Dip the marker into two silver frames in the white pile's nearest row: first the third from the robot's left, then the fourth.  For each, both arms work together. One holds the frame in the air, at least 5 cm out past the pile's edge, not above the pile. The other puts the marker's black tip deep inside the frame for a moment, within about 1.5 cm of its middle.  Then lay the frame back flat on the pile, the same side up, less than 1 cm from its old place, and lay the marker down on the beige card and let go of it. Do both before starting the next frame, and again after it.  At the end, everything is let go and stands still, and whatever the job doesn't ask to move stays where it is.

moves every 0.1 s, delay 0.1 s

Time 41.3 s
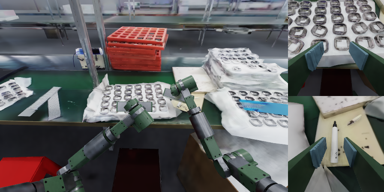C538 R557635413533571563589499454036e572624306 L491627385500571571600500500056e435627300 E500538

R500497499e493500498 L511499498500501500500
Re493500497 L504499499e497495506
Le495496506
hold
hold
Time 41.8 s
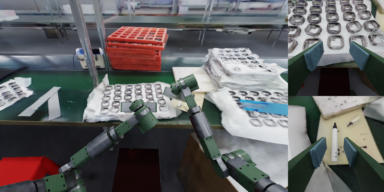C538 R557633413533571562589500454036e571624306 L495627384501571571600500499056e436626301 E500538

hold
R500505502 L500505503
R501510504500501500500 L500510505
R502511504 L500511506
R502511505 L500510507499499501500
R502509505 L499507510e495495507
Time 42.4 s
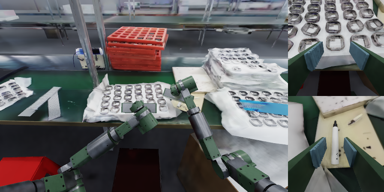C538 R557638415533571562588500453036e571624305 L494631387500571570600501499056e435626301 E500538

R502508504500501500500 L500503511e494494508
R503507503 L500502511
R502506503 L500501510
R502504502 L500500506
R501503501 L500499505
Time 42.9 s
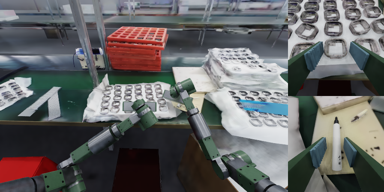C538 R557641416533571562588500453036e571624305 L495633392500571570600501500056e434624303 E500538

R501503501 L500500506
R501501501 L500499503e495497505
Re496500498 Le495498504
R501500500500500500464e496500498 L499499501500500500460
R501500500500500501464 L500500500500500500460
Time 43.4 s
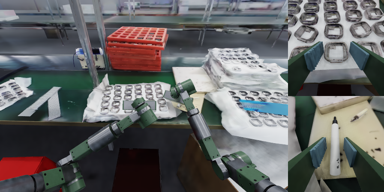C538 R559642417534571562588500452020e571625305 L495633393500571570600501500049e434623305 E500538

R500500500500500500480 L500500500500500500460
R501500500500500500484 L500500500500500500460
R500499500500500500484 L500500500500500500460
R500499500500500500484
R500496500 L500496500
R500492500 L500491499
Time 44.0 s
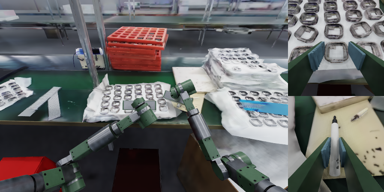C538 R559642417533571562588500453016e571625305 L494633393500571570600501500049e434623305 E500538

R500489500 L500489499
R500487499 L500489499
R499486499 L500489499
R498486499 L500488498
R499490499 L500492498
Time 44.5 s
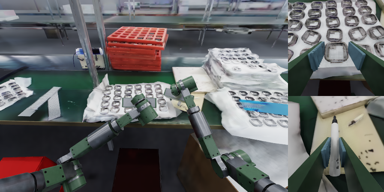C538 R558637416534571562588500453016e570623306 L494627392499571570600501500049e434621306 E500538

R499496499 L500497500e495496504
Le495497504
hold
hold
hold
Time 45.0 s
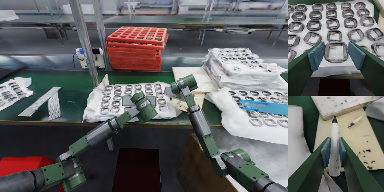C538 R558636416533571562588500453016e570622306 L494626392500571570600500500049e433620307 E500538

R499494499500498500490 L500499497501502502490
R498489497500497501490 L500498494502504503490
R495481490499493501490 L498497488503508508490
R491472485498489501490 L496497482504511512490
R484477473498483503490 L495497475506514515490
R478485462497477504490 L494496469507517518490e488516490
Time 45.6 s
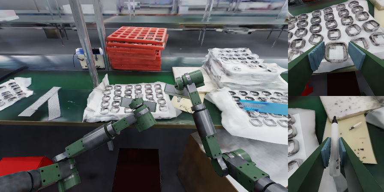C538 R552623409519572566596502471016e571624305 L494624384500566575597519483049e428622307 E500538

R475494455497476504490 L495497471507518519490e490518486
R473498452497476504490e502521478 L496500474507517519490
R473499451497476504490 L496501476507518519490
R472501450496476504490 L495501477507518520490e491522479
R472500450496476504490 L496502476508518520490e502535462
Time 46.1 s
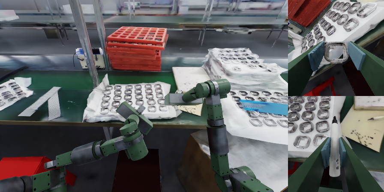C538 R537622383483577561598508518016e573633296 L491623370504556583571557458049e420630301 E500538

R473500451497476504490 L497503475507518519490
R472500451497476504490 L497505474506518519490
R472500450496476504490 L496504475507518519490e500531453
R472500450496476504490 L496505474507517518490e501529451
R472499450497476504490 L496505474506517518490
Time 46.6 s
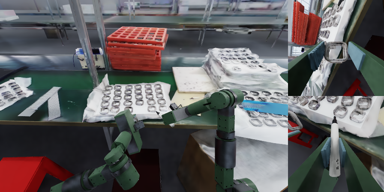C538 R522623356453579541579517559016e573638290 L490624357516547587528582450049e420645280 E500538

R475499455497478503490 L497503478505516517490
R477499460497480503490e502502497 L497502481505514514490e500515463
R482500468498485503490e507502499 L498502484504511511490e502513466
R486500475499488502490 L499504486503508509490
R491500484499492501490 L499502492502505506490
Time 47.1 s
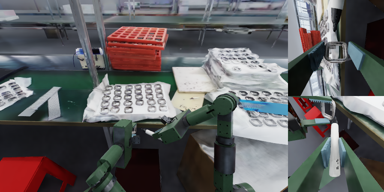C538 R511622336439577519554523581016e572640287 L489624347525545586493589455049e419653264 E500538

R495500490499495500490 L499501495501503504490e508505480
R498500495e510499504 L500500497e510504481
Re511500504
hold
hold
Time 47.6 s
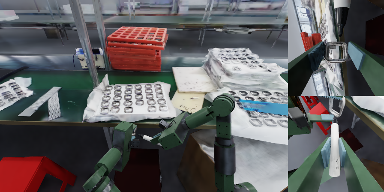C538 R510623331438577515550524583016e573640287 L489625345526545585488589456049e420654259 E500538

hold
R497499503
R494499506
R490499508
R488499510e508495510
R488499509e511495511
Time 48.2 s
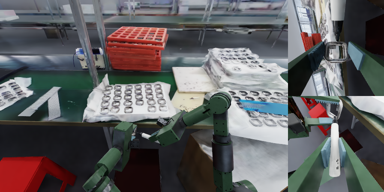C538 R506622335438577515550524583016e573639289 L489625345526545585488589456049e420654259 E500538

R490501508
R492501505
R494500503
R497500502
Re506499503
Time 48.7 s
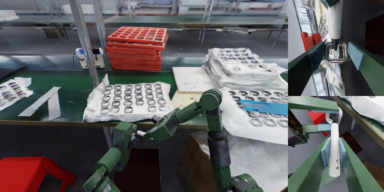C538 R503623338438577515550524583016e574637292 L489625345526545585488589456049e420654259 E500538

Re506499503
hold
hold
hold
R505499497 L501499507
R511498494 L502498513
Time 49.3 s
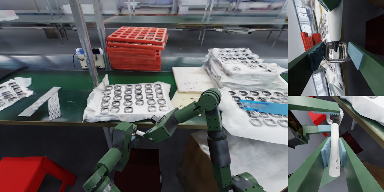C538 R502623338438577515550524583016e577637293 L489625346526545585488589456049e423654258 E500538

R521498502501506500490 L502498519498496495490e524499488
R530498513501512499490 L503498522497492491490e535498482
R533499533502519497490e526496510 L503499520494485484490
R532500549503525496490e525493514 L504499519492481479490
R533500554504527495490 L504499520491480478490
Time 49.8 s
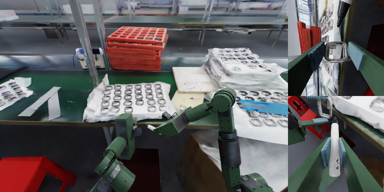C538 R517622350447578533572520567016e584637295 L490624357519547586519585450049e436651256 E500538

R534500554504527495490 L504498522491479478490
R534500554504527496490 L504498523492479478490e525484519
R533500553504527496490 L506498523492480478490e517484527
R532499552504527496490 L504497524492480479490
R533499553504527496490 L504496523492479478490
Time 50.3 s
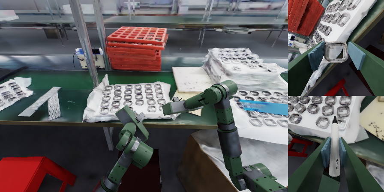C538 R534623376475578557596511527016e587632300 L492625368507555583565561455049e451644261 E500538

R533500553504527495490 L505497523492479478490e497482546
R533500553503527495490 L504497524492480479490e494480548
R531502549503527496490 L503496522493482481490
R529504546504527496490 L502497518494483482490
R522515536503521496490e480489506 L502499516495487486490e495486526
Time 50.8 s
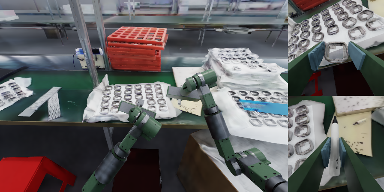C538 R554624407518574564595503470016e582624308 L494624381501566575597518484049e453634280 E500538

R516524528502514497490e482496500 L502501515496491490490e494488522
R508526516502509499490 L501505518497492492490
R504529508501507499490 L501508521497493493490
R502521504500504499490 L501507516498495495490e488493519
R501512502500502499490 L500505511499497496490e481495520
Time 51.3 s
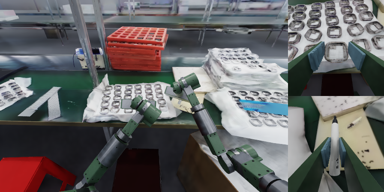C538 R559636416532572562589501454016e577622309 L494627389501571571600502497049e453629287 E500538

R500505501 L499502506
Re495501497
Re496501497
hold
hold
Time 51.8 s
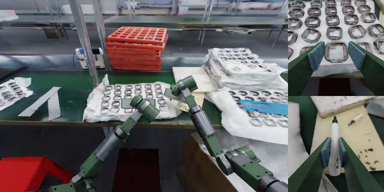C538 R559638416533571562588500452016e575623308 L494628391501571570600500499049e448628292 E500538

hold
R500504501 L499503502
R499507502 L499507504500500501490
R499505501 L500505503e483497514
R500504501 L500504503e479496518
R500505502 L498505504
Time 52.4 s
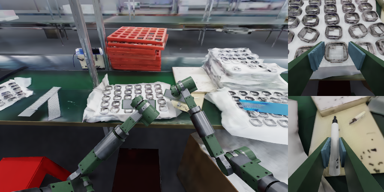C538 R559640417533571562588500452016e575623307 L494631393501571570600500499049e444627295 E500538

R500503501 L499504502
R500502500e495503496 L500503501e485494513
R500503500e494503495 L500503501e481493517
R499502500
hold
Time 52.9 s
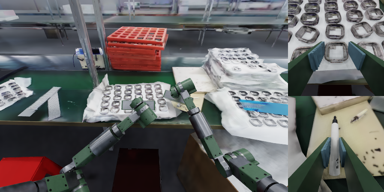C538 R558642417533571562588500452016e574624306 L494633393500571570600500499049e438626300 E500538

R500500500500499500520 L500499500500499500514
R500500500500500500520 L500499500500499500507
R500500500500500500512
hold
hold
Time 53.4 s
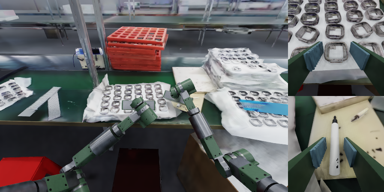C538 R558642417533571562588500453036e574624306 L494633393500571570600500500057e438626300 E500538

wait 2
R500495499 L500495498
R499490498 L500491497
R498488496 L500489494e492492511
R497489494 L500488492e490492512
R497490495 L499489493
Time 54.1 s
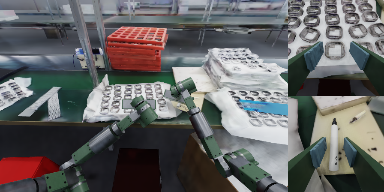C538 R558639415533571562588500453036e573624306 L494629391500571570600501500056e437624302 E500538

R498495498 L500495496
Re495500498
Re495501498
hold
hold
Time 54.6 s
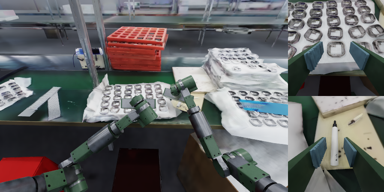C538 R557637415533571562588500453036e572623306 L494627390500571570600501500056e436623303 E500538

hold
R500497497500500500505 L500497497
R500494495500500500505 L500495494
R500488489500500500516 L500492486500500500511
R500483483500500500515 L500488478500500500511e498499502
R500480480500500500521 L500486475500500500514e499498502
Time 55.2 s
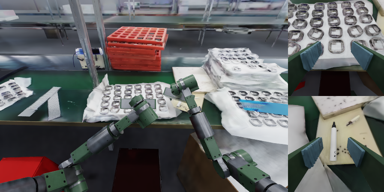C538 R557632411533571562588500453055e572624306 L494624384500571570600500500067e437624303 E500538

R500479479500500500517 L499485474500501501510
R500482483500500501515 L500487478500500500509
R500486486500500501510e493501496 L501490482500500500506
R499491491500500500506e493501496 L500493488
R499495495 L500495494
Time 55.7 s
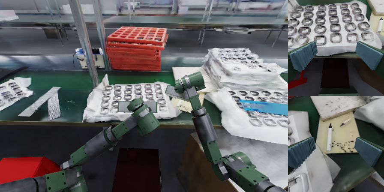C538 R557623402532571563588501453084e571625304 L494617373500571570600501499083e438624302 E500538

R500497497 L500498497
hold
hold
hold
hold
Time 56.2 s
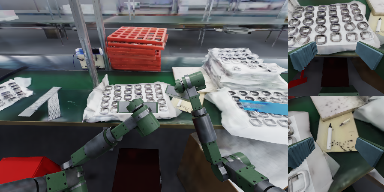C538 R557623401532571562588501453085e570625304 L494617373500571570600501499083e438624302 E500538

hold
hold
hold
hold
hold
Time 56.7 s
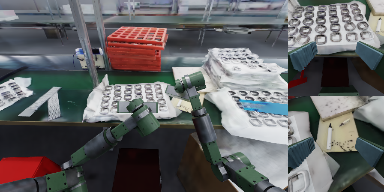C538 R557623401533571562588501453085e570625304 L494617373500571570600501499083e438624302 E500538

hold
hold
hold
hold
hold
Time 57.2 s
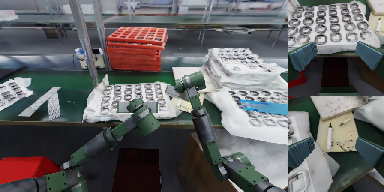C538 R557623401533571562588501453085e570625304 L494617373500571570600501499083e438624302 E500538

done
